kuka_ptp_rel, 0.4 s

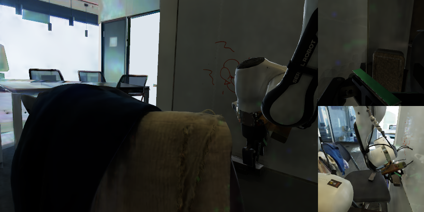R joints -4 2 -34 -149 -57 159 10, 370 -312 163, 3 -42 -91, -7 90 -42, 76. Camera 103 403 439, 71 -68 -15, -69 -73 5

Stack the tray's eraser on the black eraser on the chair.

PTP_REL {A1 -1.18, A2 5.03, A3 -0.15, A4 1.06, A5 -3.41, A6 4.21, A7 3.95}
GRIP(75.6)
